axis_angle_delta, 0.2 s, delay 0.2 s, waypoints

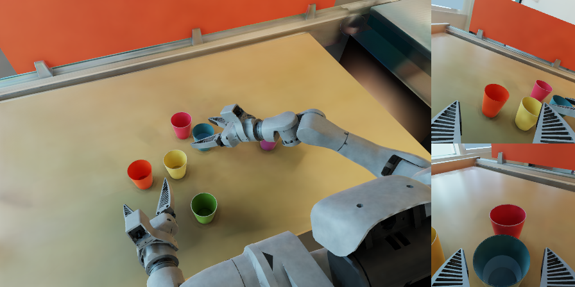R 588 32 75, 62 58 -53, 68 -73 0, 119. L 357 263 169, 93 1 -37, 13 -94 31, 119. Camera -57 209 903, 56 -20 -80, -34 -94 0

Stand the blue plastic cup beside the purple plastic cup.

right position: -0.1 0.3 0.1; rotation: -0.10 -0.38 0.92 0.5; gripper: 12.0
left gripper: 11.9
